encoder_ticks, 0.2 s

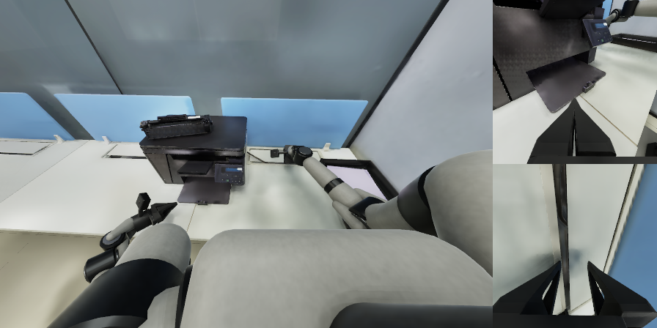R joints -17 20 -23 -90 -65 25 -63, 643 -178 29, 46 -3 -89, 89 -3 46, 44. L joints 46 23 52 -118 26 -1 -82, 335 352 67, 69 -67 -26, -69 -72 1, 0. Torso joints 603. Base. Camera 61 60 584, 70 0 -71, 0 -100 0
1857,2272,1781,1025,1310,2336,1330,44,2572,2309,2636,701,2349,2035,1111,0,603,0,0,2048

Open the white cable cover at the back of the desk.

1857,2272,1784,1025,1310,2336,1335,45,2572,2309,2636,701,2349,2035,1111,0,603,0,0,2048
